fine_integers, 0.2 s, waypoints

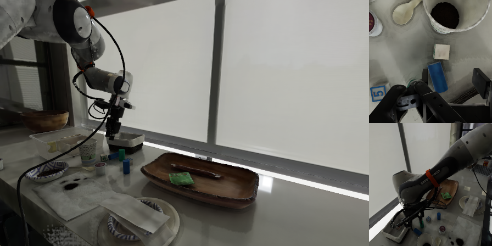R 591 320 121, -26 13 -96, 36 93 3, 62. Camera 1 -468 407, 85 49 -21, 50 -86 3
59098,32007,12064,-5162,-28073,-1144,6164

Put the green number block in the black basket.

58990,32050,11140,-5266,-27830,-1172,6207
